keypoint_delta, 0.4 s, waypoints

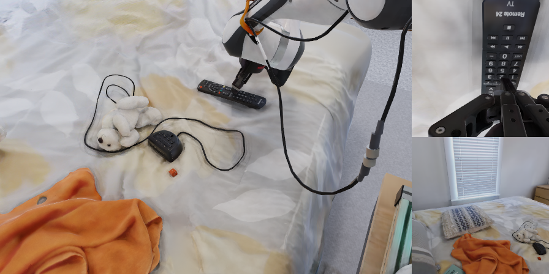R 87 803 890, -32 94 13, -45 -3 -89, 0. Camera 840, 0 75 66, 100 0 0

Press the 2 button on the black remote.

R499501504500499504496499496
